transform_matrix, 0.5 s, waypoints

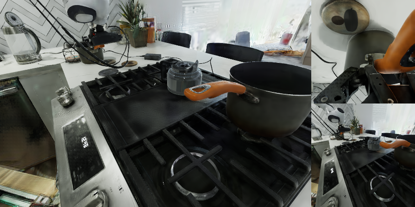R 775 -30 114, 41 55 -73, -80 60 0, 30. Camera -46 -639 309, 80 25 -54, 26 -96 -5
matrix: -0.434 -0.801 0.412 0.775 -0.583 0.599 0.549 -0.030 -0.686 -0.002 -0.727 0.114; gripper: 0.030

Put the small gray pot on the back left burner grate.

matrix: -0.485 -0.703 0.520 0.738 -0.479 0.711 0.514 -0.071 -0.731 0.000 -0.682 0.198; gripper: 0.000
